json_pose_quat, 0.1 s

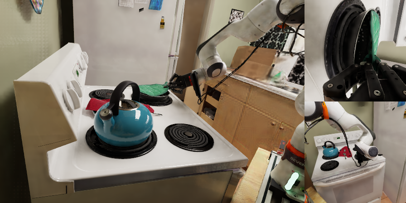R 664 -43 110, 66 60 -45, 33 31 89, 10. Camera 110 793 395, 57 -74 -36, -76 -64 13
{"arm": {"position": [0.664, -0.043, 0.110], "rotation": [0.212, 0.343, 0.780, 0.479], "gripper": 0.010}}

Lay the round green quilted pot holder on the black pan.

{"arm": {"position": [0.665, -0.042, 0.109], "rotation": [0.210, 0.346, 0.778, 0.480], "gripper": 0.002}}
